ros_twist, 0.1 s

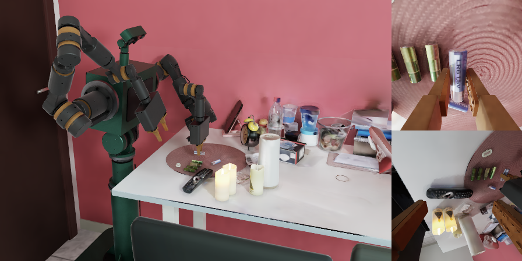R 275 -197 212, 29 28 -92, -4 96 29, 61. L 343 44 49, 0 0 -100, -1 100 0, 13. Camera 954 -1676 814, -32 88 -34, 94 34 0

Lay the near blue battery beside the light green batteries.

right_twist: {linear: {x: 0.000, y: 0.000, z: 0.000}, angular: {x: 0.00, y: 0.00, z: 0.00}}
right_gripper: {position: 0.060}
left_twist: {linear: {x: 0.001, y: 0.000, z: -0.063}, angular: {x: 0.00, y: 0.00, z: 0.00}}
left_gripper: {position: 0.000}
